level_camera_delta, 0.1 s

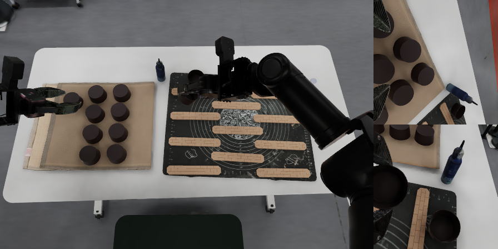R 21 763 418, -53 81 25, 85 50 15, 61. L -345 751 394, 55 69 48, 79 -24 -57, 79. Camera 854, 2 93 38, 100 -2 0

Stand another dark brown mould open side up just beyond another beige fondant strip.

R517513511510496484489 L478510515497502518501
